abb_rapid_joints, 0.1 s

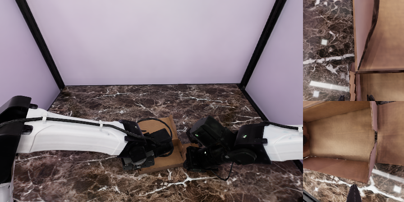R joints 60 83 44 -21 -4 53, 179 -112 60, 22 45 -86, 12 -89 -44, 0. L joints -68 118 83 -49 -25 -76, 217 58 32, 42 8 -91, 17 -99 -1, 25. Camera -87 1 580, 76 0 -65, 0 -100 -1
T_ROB_R: MoveAbsJ [60.3,83.4,44.1,-20.8,-3.7,52.9], vmax, fine, tool0;
T_ROB_R: g_MoveTo 0.0;
T_ROB_L: MoveAbsJ [-67.5,117.9,82.8,-49.3,-25.0,-75.7], vmax, fine, tool0;
T_ROB_L: g_MoveTo 24.9;

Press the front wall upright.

T_ROB_R: MoveAbsJ [60.1,83.4,46.1,-22.4,-3.0,51.2], vmax, fine, tool0;
T_ROB_L: MoveAbsJ [-67.5,118.1,82.4,-49.1,-24.8,-75.5], vmax, fine, tool0;
T_ROB_L: g_MoveTo 25.6;
